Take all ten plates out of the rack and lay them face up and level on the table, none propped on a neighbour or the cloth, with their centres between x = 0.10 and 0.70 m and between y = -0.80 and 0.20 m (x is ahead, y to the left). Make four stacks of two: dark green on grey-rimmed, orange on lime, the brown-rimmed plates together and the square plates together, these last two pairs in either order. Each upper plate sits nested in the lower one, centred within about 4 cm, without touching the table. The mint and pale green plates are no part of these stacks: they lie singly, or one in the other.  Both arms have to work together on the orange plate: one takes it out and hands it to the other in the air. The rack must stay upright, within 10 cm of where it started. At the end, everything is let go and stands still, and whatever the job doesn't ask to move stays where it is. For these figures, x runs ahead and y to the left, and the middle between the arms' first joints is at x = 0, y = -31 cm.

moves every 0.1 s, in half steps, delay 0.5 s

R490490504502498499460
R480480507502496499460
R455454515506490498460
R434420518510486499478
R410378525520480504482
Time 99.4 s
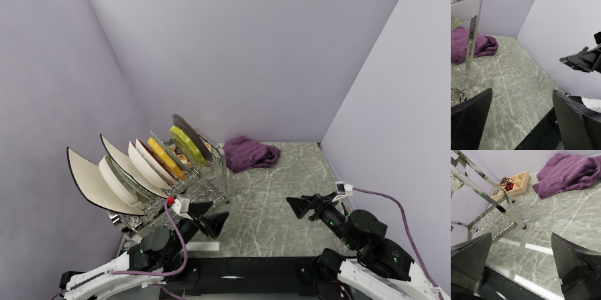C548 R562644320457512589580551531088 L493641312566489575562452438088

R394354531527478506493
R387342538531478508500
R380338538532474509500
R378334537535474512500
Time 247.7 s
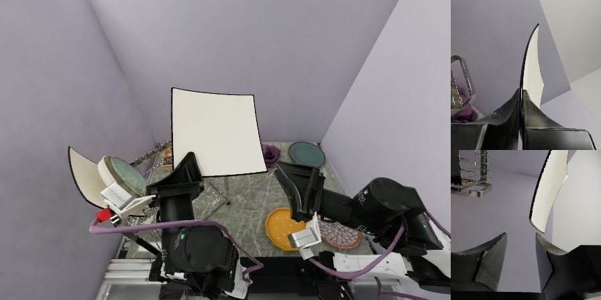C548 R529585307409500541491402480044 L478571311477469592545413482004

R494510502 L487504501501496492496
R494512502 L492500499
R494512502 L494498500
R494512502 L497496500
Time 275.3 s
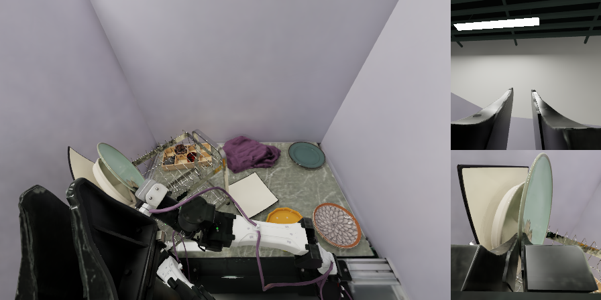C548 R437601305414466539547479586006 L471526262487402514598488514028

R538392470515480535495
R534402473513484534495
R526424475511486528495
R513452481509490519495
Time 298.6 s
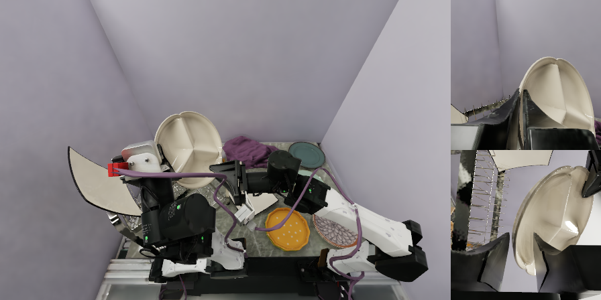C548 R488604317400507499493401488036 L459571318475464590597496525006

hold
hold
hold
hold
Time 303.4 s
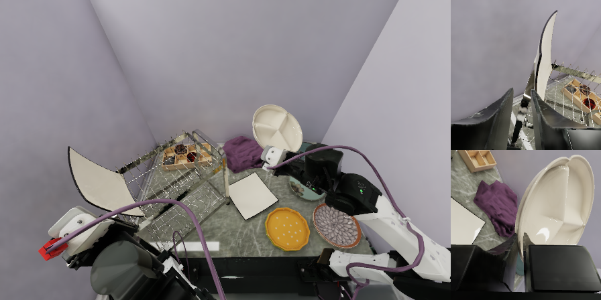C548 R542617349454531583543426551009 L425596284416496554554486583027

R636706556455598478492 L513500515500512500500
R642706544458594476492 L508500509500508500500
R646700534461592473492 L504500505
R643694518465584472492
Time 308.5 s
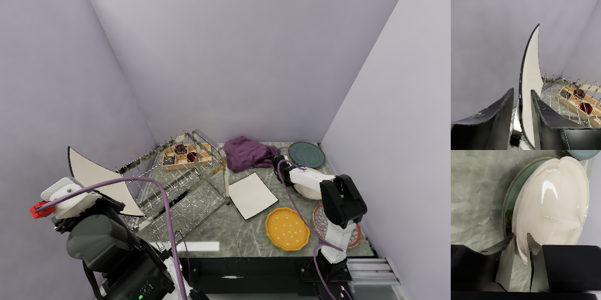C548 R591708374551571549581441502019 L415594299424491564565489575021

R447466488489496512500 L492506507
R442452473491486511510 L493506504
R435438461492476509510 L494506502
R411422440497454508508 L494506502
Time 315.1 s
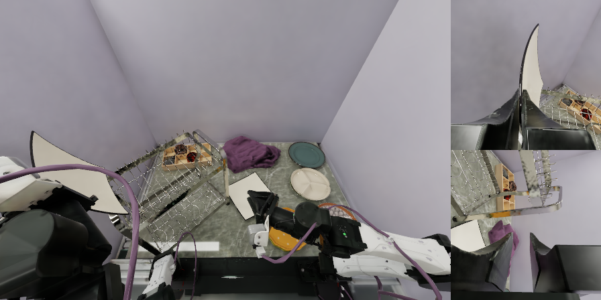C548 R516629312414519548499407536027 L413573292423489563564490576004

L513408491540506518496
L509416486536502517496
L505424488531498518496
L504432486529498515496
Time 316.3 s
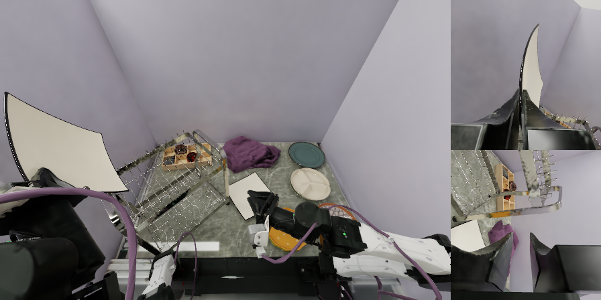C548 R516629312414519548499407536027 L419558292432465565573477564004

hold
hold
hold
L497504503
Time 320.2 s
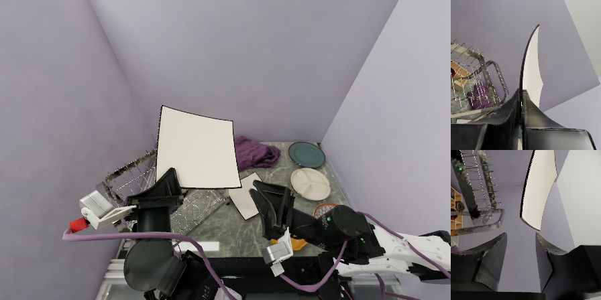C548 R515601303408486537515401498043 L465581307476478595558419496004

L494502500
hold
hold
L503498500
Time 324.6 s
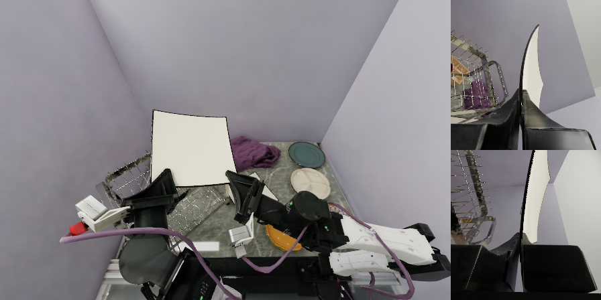C548 R499596310410484540514401493006 L462583308470482594549413499004

hold
hold
hold
hold
hold
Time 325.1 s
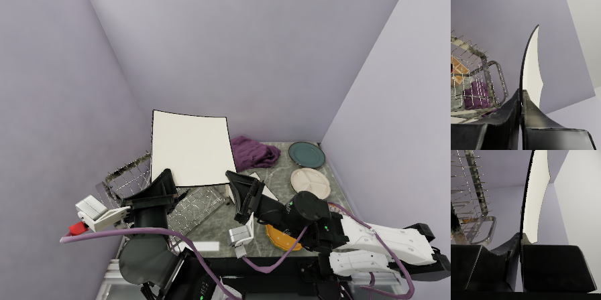C548 R499596310410484540515401493006 L462583308470482594549413499004

hold
R513468497502500511495 L496508501497500497496
R525436492504498523495 L493514504496500495496
R536414490506498532495 L490518504493498495524
R545394487509498540495 L487522506492498494524
R545394487507498539495 L488522505492498494521
R545394487509498540495 L487522503492498494500
R546392489509498540495 L488522492492498494500
R546392489509498540496 L487522479492498494500
R546392489509498540496 L486524459489498494500
R549392492507502542496 L484526448488498495500
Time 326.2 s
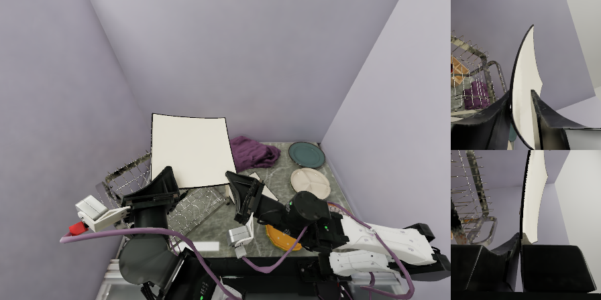C548 R499596310410485540514401494005 L462583308470482594549413499027

R549396495507504539496 L477526440486496496500
R547404496506504537495 L464532444483492493500
R544416496506504534495 L455536449481488493500
R539428496505502530495 L454536453479486491500
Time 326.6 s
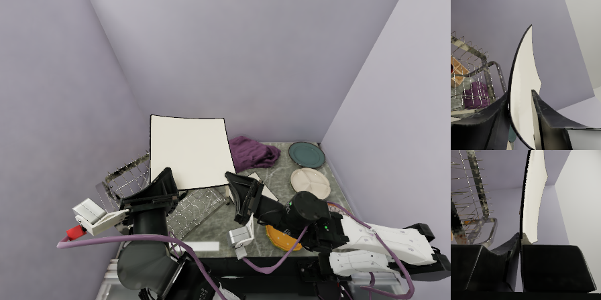C548 R498596309409484538514401494005 L462582305471481594549413498027

R534446500498506523495 L453534456479486491500
R527466506489508515495 L456532459479488491500
R529494518470516502495 L467516484486488502500
R529522528451522492495 L480500507492488509500
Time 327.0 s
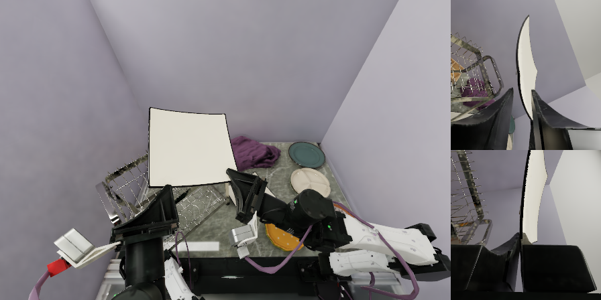C548 R500590309410478539521402493005 L465580291476476594552415491027

R540558537432534485495 L503466537507486529500
R545590546419542477495 L525430550521488545500
R547626551415550473495 L552398550532490565500
R544654554416554470495 L574384542537496576500
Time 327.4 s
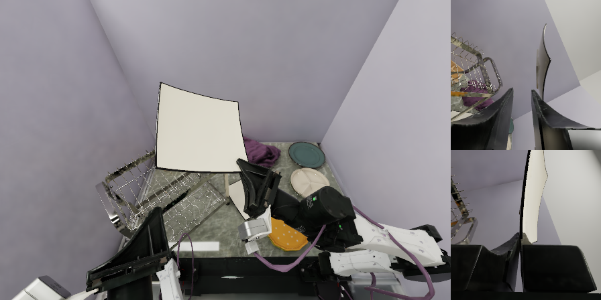C548 R507581310416468544532406493005 L464577279474471592553416488027

R538676549427554471495 L586388526536498580500
R535688544435550471495 L588400516531500579500
R540688540448546477495 L567432516521500561500
R548682537456544483495 L541458520511502543500
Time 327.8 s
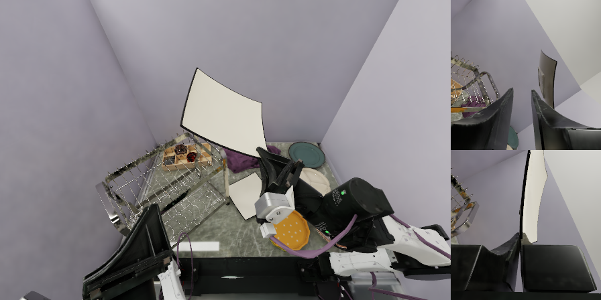C548 R521576315427479565540410516005 L466567283470456585566426485027

R557686535467542486495 L510486526499502520500
R566682533472540490495 L487504530491502505500
R558682529480538489495 L471514533488500495500
R546678529484538490495 L461518537485498489500
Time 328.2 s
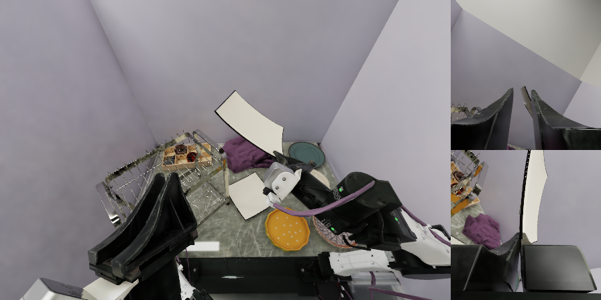C548 R530588321444501583547418533005 L481549283491430571590463475027

R518682524486538481495 L455520539484498485500
R500690521487538469495 L453522541483498483500
R483692517489538457495 L456520538483498483500
R475696514489538448495 L464518532487498485500
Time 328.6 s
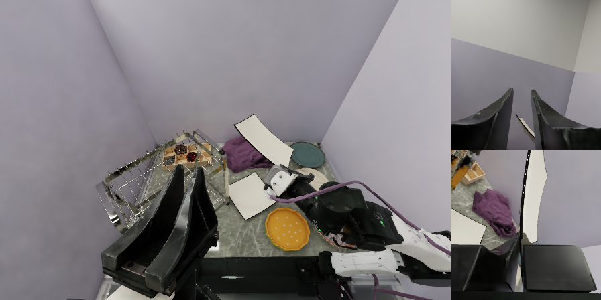C548 R541609325458512590553423535005 L487545282503425566594479472027

R471690509493538440495 L472512522489498488500
R476682505496536437495 L478506517493498492500
R487668503500534436495 L487502509496500495500
R501656502504534435495 L493498504
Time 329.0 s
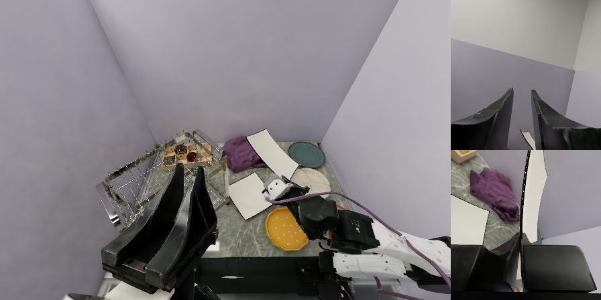C548 R543629328471517594557424531005 L486546284502427568593477473027

R511642501509532434495
R520630501512530431495 L505498496
R524616500516528433495 L505498496
R530602501519526433495 L505498496
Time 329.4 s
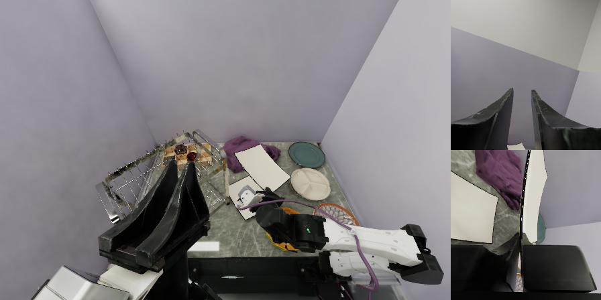C548 R532652330482527595546417532005 L482548287497430572592470474027

R534586500523524438495 L506498495
R535572501524522439495 L505498496
R542562503526520445495 L505498496
R549558505526518448495 L506498495
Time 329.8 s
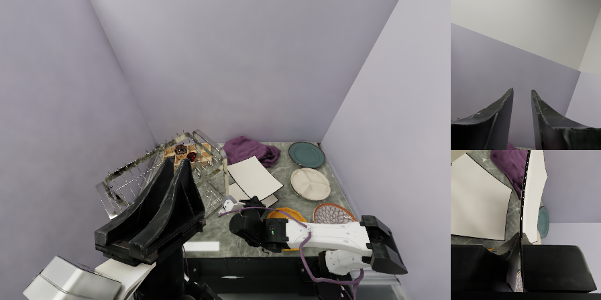C548 R524671331492533594535413534005 L481548288497431572592469475027

R558552505525516449495 L506498495
R566554506520516450495 L505500496
R572546501518514447495 L503500497
R575538495515514444495
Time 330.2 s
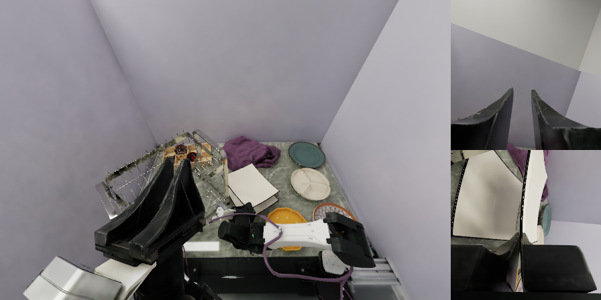C548 R519686332498534594527410534006 L481548287497431572592470475027

R578528493514514443495
R580526491514514443495
R581526490514514443495
R581526490514514443495
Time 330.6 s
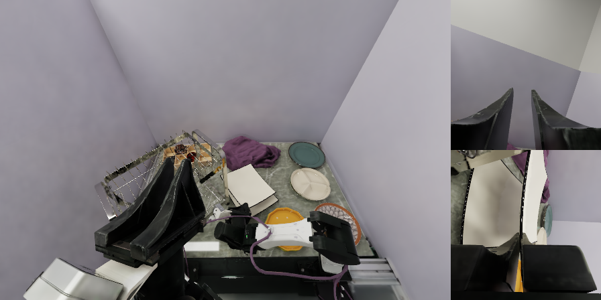C548 R517690334499531595530409530006 L481548287498430572592471475027

R579522490514514446495
R570506492515514453495
R556484494515512463495
R544470496516512470495
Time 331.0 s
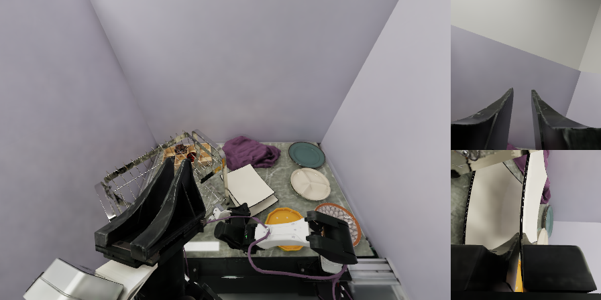C548 R517691335498530595530409529006 L481548287498430572592471475027

R537470497516510476495
R531474496513508478495
R526478499510508484495
R518484500506506489495
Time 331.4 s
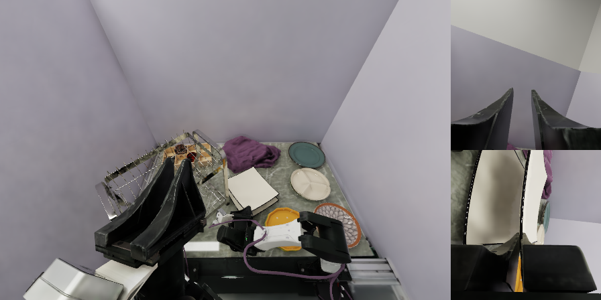C548 R522698334503531595518406530006 L481548287498430572592471475027

R513488499505504493495
R504492502
R498496501
R497498500
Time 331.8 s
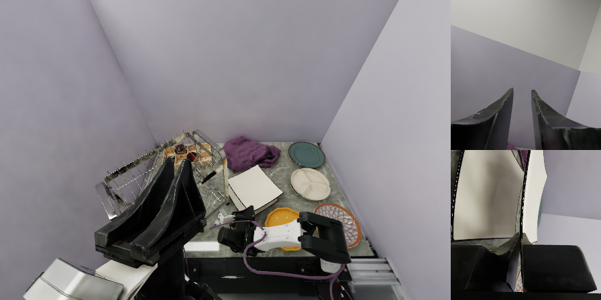C548 R525695333508526596511404525006 L481548287498430572592471475027

hold
hold
R496498501
R496498501
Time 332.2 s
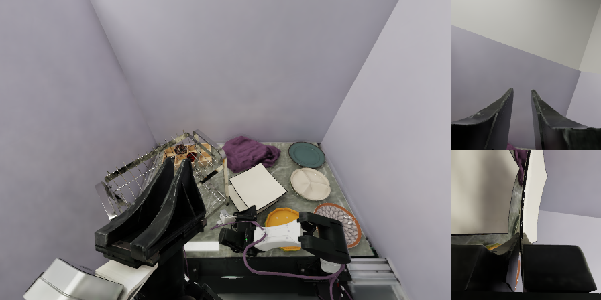C548 R527694333511523597506403522006 L481548287498430572592471475027

R496498501
R496498501
R496498501
R491510502497498503495
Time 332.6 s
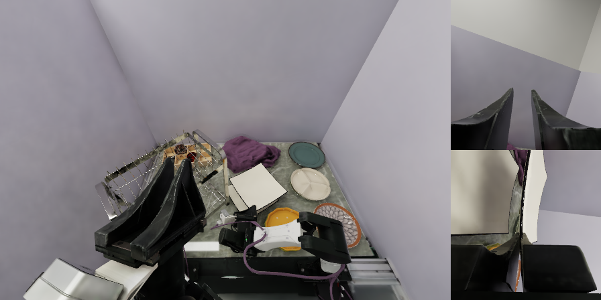C548 R527694333511523597507403522006 L481548287498430572592471475027

R484520503
R474540504493498504495
R467558505490498504495
R467578505489498502495
R476590503487496501495
R483586502487496501495
R487578501487496503495
R490570501488496505495
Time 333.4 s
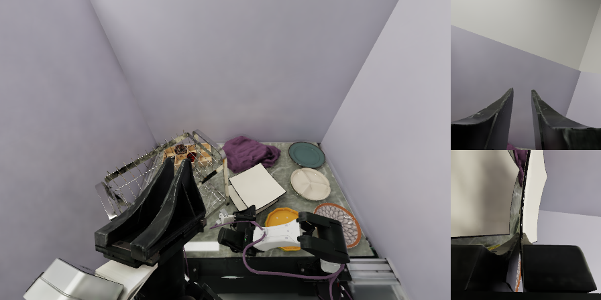C548 R525695334511523597509403522006 L481548287498430572592471475027

R492566499488496505495
R493564498486494505495
R495562497481494503495
R496564493476492503495
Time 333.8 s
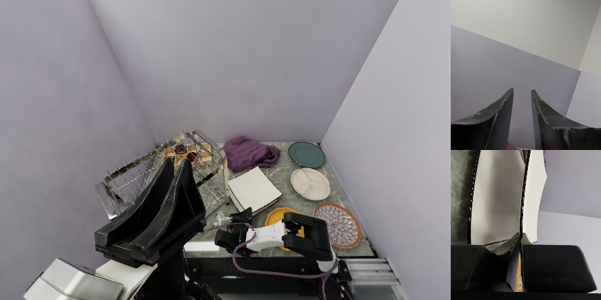C548 R523704334512523597507403523006 L481548287497430572592471475027

R498570491473490502495
R499572490472490501514
R501574489472490498511
R504568489475492498510
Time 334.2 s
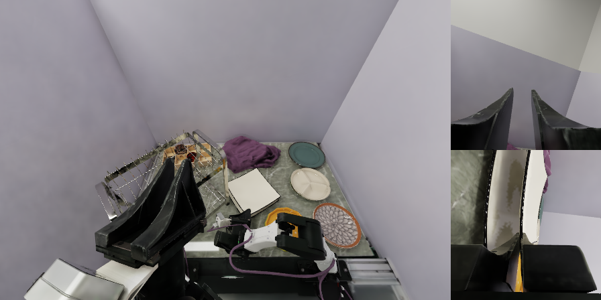C548 R522708334511524597510403523006 L482548287497430572592471475027

R504568489476492497500
R501566480475492495500
R501562470475494495500
R497558454475496495500
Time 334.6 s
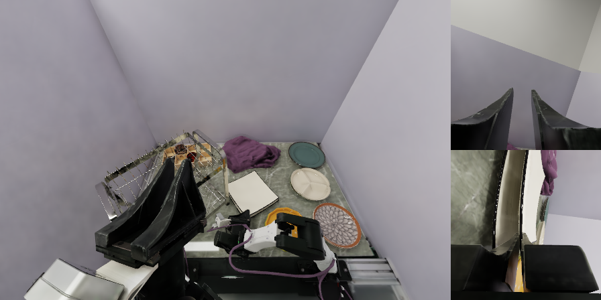C548 R521710334509527596512404526017 L482548287497430572592471475027

R493552443473496497500
R496548435475498495500
R505548432475502493500
R512540434477504491500
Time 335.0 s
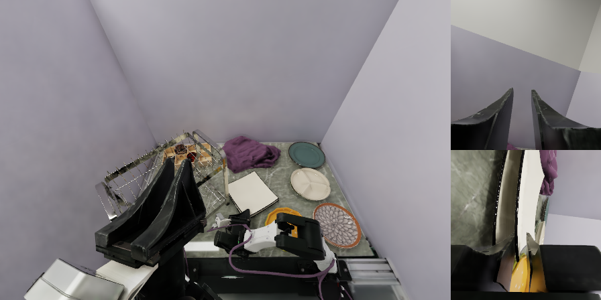C548 R521710334510527596512404526017 L482548287497430572592471475027

R516528439478506490500
R515506450479504494511
R509488458482504500511
R490466479483500523509
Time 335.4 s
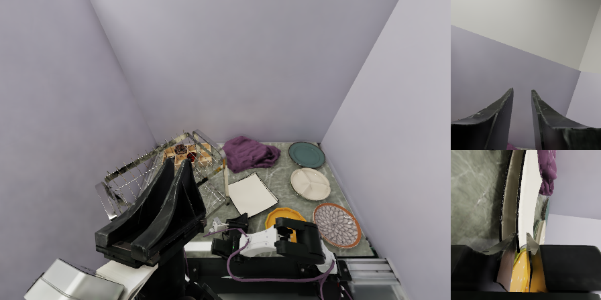C548 R516707327507527596514404526017 L482548287497430572592471475027

R470446497481496545500
R454418514482492571500
R439406527486488584500
R437430528485482580500
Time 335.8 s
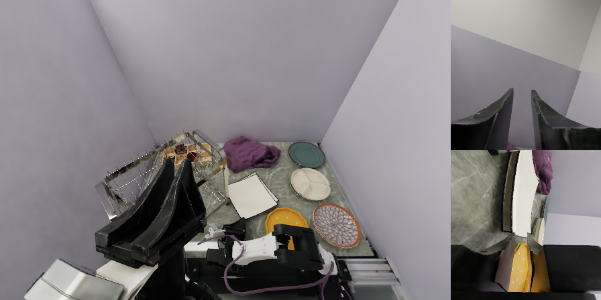C548 R513702321506525597515404523026 L482548287497430572592471475027

R431460531482478571500
R433496521482472553500
R434514512482468540500
R442534503478468524500
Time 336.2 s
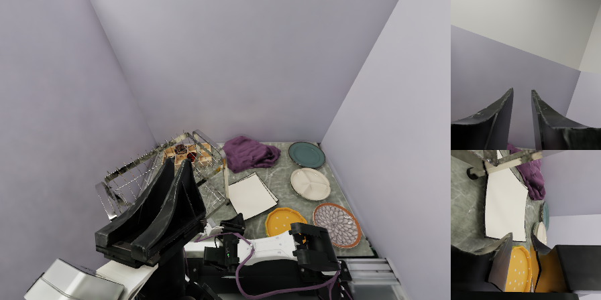C548 R508682321498521598542412519027 L482548287497430572592471475027

R445544498478468514500
R451550495477468507500
R454554495477468504500
R455554494477468504500
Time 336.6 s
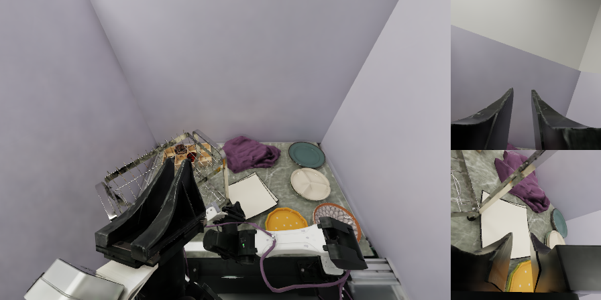C548 R505669326493514599568428515027 L482548287497430572592471475027

R455556494476468503500
R458554494477468501500
R459546493479470500500
R461538492482474500500
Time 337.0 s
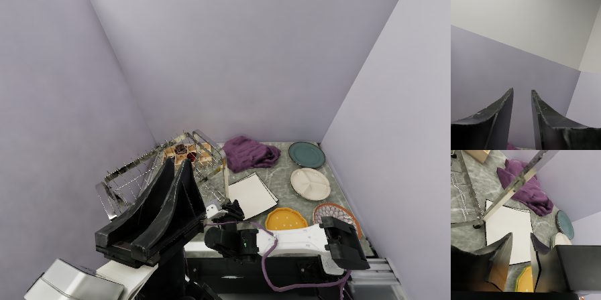C548 R504668327492513599571432515027 L482548287497430572592471475027

R464528492484476503500
R468522491486480502500
R472518492489484502500
R479514494492488499500
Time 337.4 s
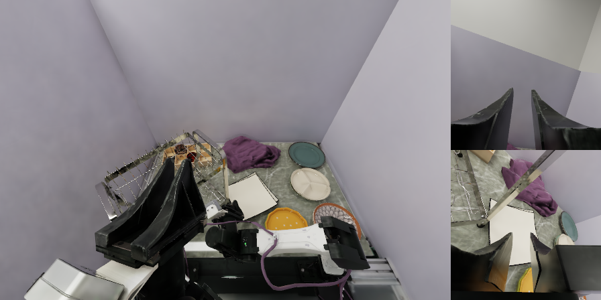C548 R503671327488516598571432520027 L482548287497430572592471475027

R486510496494492500500
R492506497
R496504498
hold
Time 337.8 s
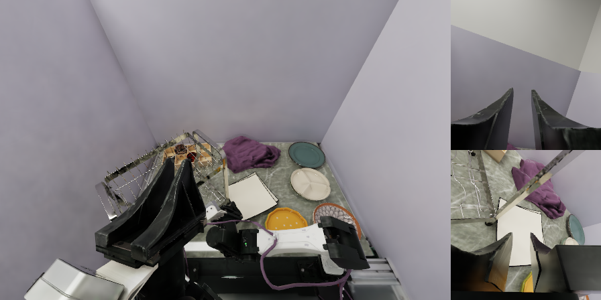C548 R500673326482520596570434527027 L482548287497430572592471475027

hold
hold
R503508503497504505473
R505514506491508511473
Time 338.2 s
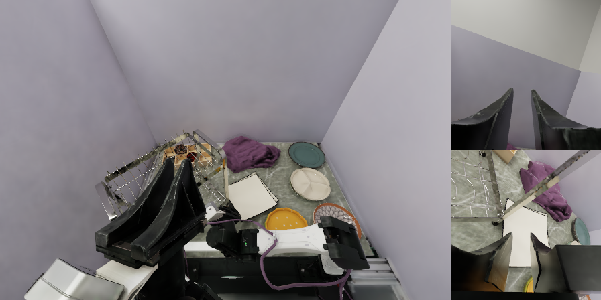C548 R498674326478523595569435532027 L482548287497430572592471475027

R508536512481514524482
R512554516472520535500
R513578521461526547500
R513596521454528554500
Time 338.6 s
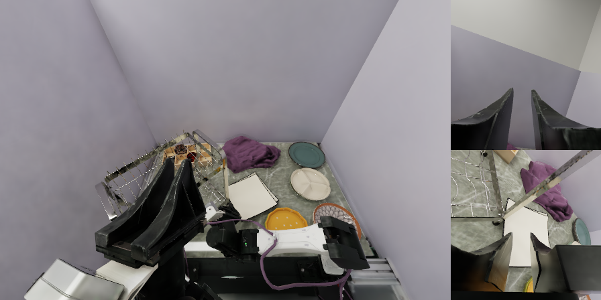C548 R498675326478523595569435532018 L482548287497430572592471475027

R513606518449532560500
R512608516446532563500
R511610512451530559500
R511614506455526549500
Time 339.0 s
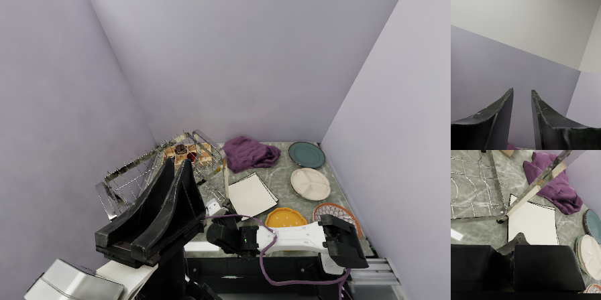C548 R501680328482530594580449532000 L482548287497430572592471475027

R506614500468516533500
R496608501480508523500
R489592502491504514500
R486578502496500511500
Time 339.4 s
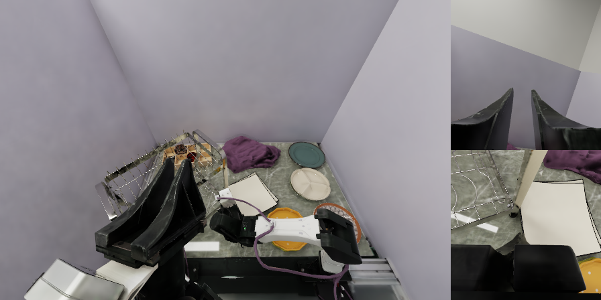C548 R503692333485547587595482526000 L482548287497430572592471475027

R487558503499500508500
R491546502502500509500
R501528507502500506500
R511518509
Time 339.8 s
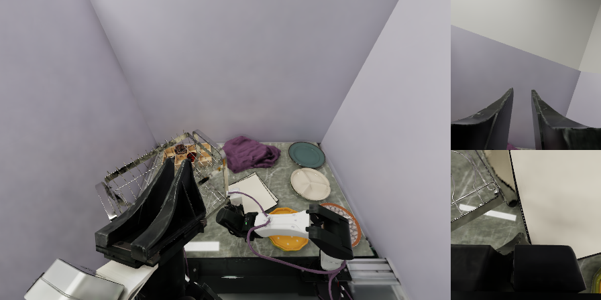C548 R506709334487557581598495519000 L482548287497430572592471475027

R522514513
R527510516
R531506518
R533498519
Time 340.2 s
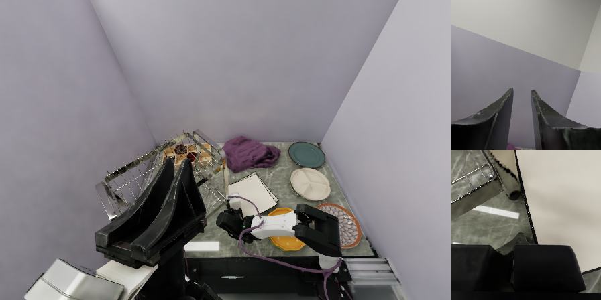C548 R504716334485557581598498520000 L482548287497430572592471475027

R537494521
R542496521
R534494518
R526494512
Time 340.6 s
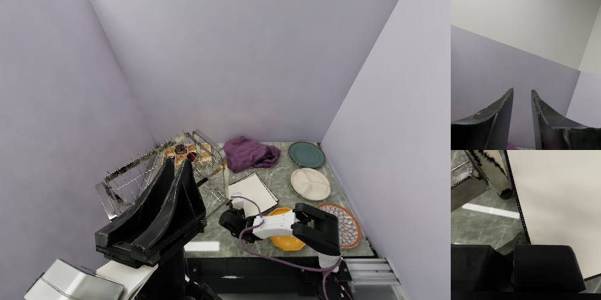C548 R508719336486558580598499519000 L482548287497430572592471475027

R497488497505500496500
R474482485503502495500
R463462482503502495500
R455444481505502496500
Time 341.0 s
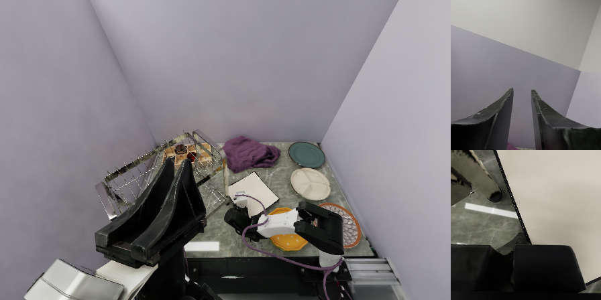C548 R511719338483558580598502520000 L482548287497430572592471475027

R476422478506504495520
R499402477503506492520
R516374476505506493538
R520346474507506496522
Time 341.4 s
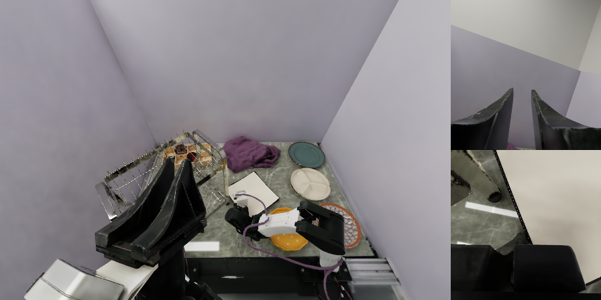C548 R508717337483558579598502520000 L482548287497430572592471475027

R526352475509504498519
R530378474506504495506
R531432481505504490500
R528468489504504489500
